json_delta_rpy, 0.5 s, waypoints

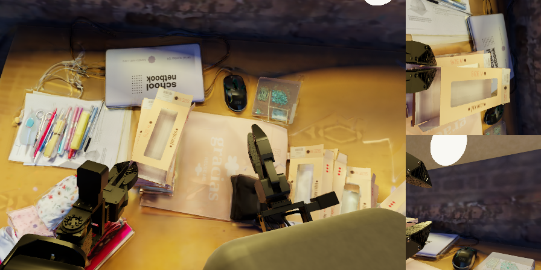R 390 -31 191, 95 30 0, 0 0 -100, 56. L 310 261 126, 72 -18 -67, -24 -97 0, 2. Camera 152 75 869, 31 2 -95, 5 -100 0

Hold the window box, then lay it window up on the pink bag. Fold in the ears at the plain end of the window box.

{"right": {"position": {"x": 0.0, "y": 0.1, "z": 0.0}, "rotation": {"roll": -0.1, "pitch": 0.1, "yaw": 0.1}, "grip": 0.60}, "left": {"position": {"x": 81.9, "y": -99.4, "z": 49.7}, "rotation": {"roll": -0.4, "pitch": -1.4, "yaw": -14.9}, "grip": 0.00}}
